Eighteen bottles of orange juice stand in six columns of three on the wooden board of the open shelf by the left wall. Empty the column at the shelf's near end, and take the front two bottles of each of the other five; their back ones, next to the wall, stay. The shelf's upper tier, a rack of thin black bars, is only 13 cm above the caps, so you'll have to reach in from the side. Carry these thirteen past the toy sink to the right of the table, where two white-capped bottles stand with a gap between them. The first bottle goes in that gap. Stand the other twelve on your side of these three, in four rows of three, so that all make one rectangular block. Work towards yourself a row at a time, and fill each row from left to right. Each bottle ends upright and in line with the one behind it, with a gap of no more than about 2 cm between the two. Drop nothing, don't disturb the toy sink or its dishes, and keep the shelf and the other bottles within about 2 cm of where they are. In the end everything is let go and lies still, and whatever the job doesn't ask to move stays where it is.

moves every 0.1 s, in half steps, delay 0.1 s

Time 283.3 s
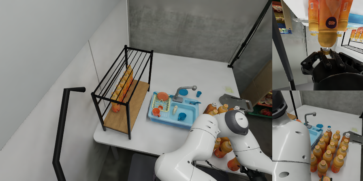C549 R658726325501503600400502501032e605669337

R574528545510502502490e525472474
R555522540510502502490e522474479
R536524548510502502490
R523524549510502502490
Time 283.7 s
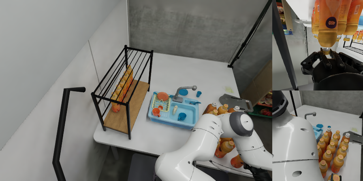C549 R666731332501502600400502501032e606666336

R515526545508504504490
R511524541507504502490
R507524533506504500490
R504522526506504500490
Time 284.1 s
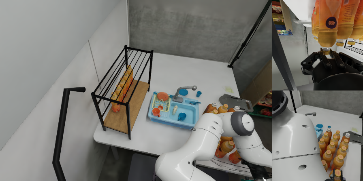C549 R667735338501501600400501501032e606665336

R501520520
R500518516
R502516512
R501516507
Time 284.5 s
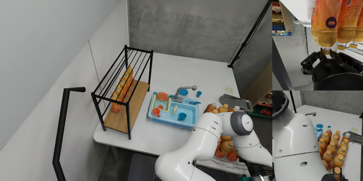C549 R667738341501500600400500501032e605666337

R500518506
R500520503
R498516501e509504492
R499514498e508504491
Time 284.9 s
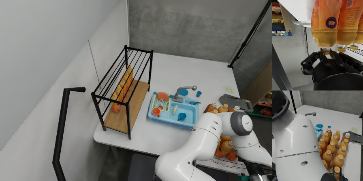C549 R667740343501500600400500501032e605666337

R500510497
R502510496
R502510496
R502510496
R502510496
R502510496
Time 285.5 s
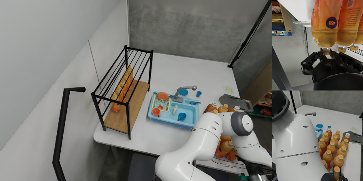C549 R667739343502499600400500502032e605666337

R499512496
R499512496
R497512497
R497512497
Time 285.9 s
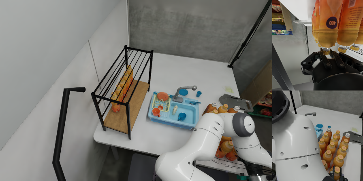C549 R668739343503497600400500503032e606665336

R497512497
R497512497497498500520
R497512497497498500520
R497512497497498500520
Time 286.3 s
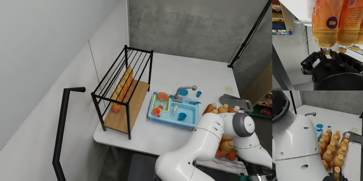C549 R668740343503497600400501503042e606666336

R497510497497498503514
R496506498497498503505
R496502498
hold
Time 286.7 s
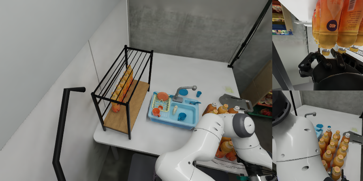C549 R668741342503498600400501503051e606666336

R497498500
R498496501
R498496501
R498496501
R498496501
R497472484
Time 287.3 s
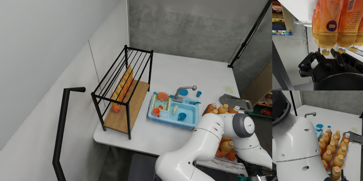C549 R668741342502498600400501502051e607666336

R496448467
R495420447
R493402433
R493422451
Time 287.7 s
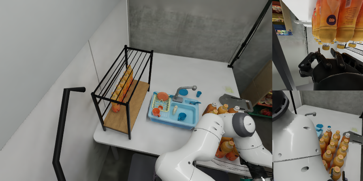C549 R668732335500501600400501500051e607665335

R494448474506504500500
R494470492507504502500
R493482501507502502500
R494482502508502501500
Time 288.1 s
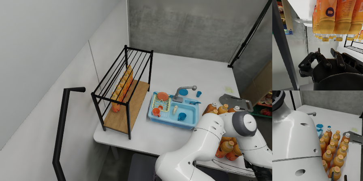C549 R668729332501502600400501501051e607663335

R495482504508502501500
R497484503507502502500
R498488501506504500500
R501492502
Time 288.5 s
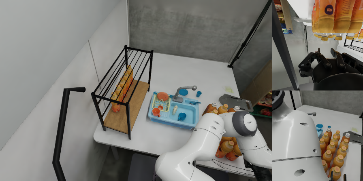C549 R667728332501499600400500501051e607662335

R503496500
hold
R503500497
R505502496
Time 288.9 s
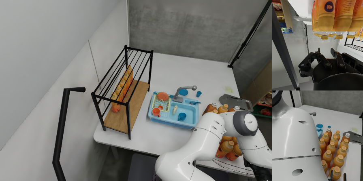C549 R667727333502498600400500502051e607661335

R505504496
R503504497
hold
hold
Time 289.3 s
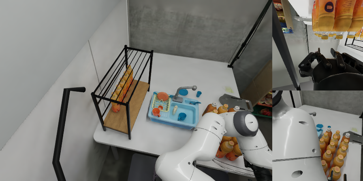C549 R667727332503498600400500503051e608661334

hold
hold
hold
hold
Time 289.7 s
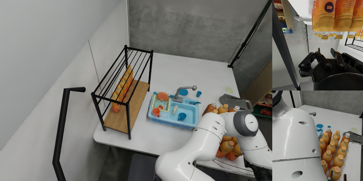C549 R667727332502498600400500502051e608661334

hold
hold
hold
hold
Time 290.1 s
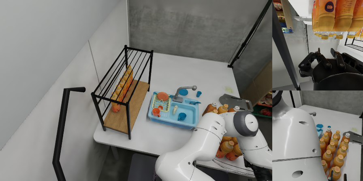C549 R667727332502498600400500502051e608661334

hold
hold
hold
hold
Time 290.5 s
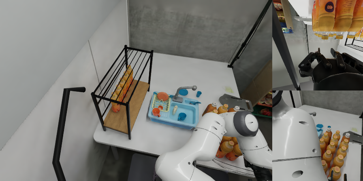C549 R667727332502498600400500502051e608661334

done
